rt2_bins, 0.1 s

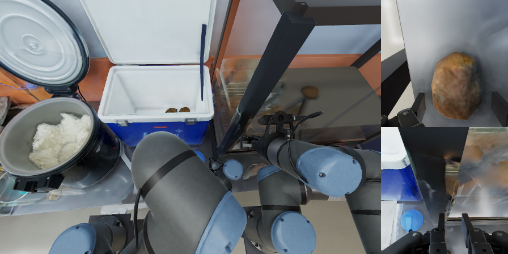R 290 -238 428, 57 2 -82, 3 -100 0, 22. L 209 -222 21, 0 -10 -99, 100 -1 0, 76. Camera 71 -1 942, 47 -5 -88, -5 -100 3

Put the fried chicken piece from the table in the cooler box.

0 128 128 128 128 128 128 190 128 128 125 128 128 128 33
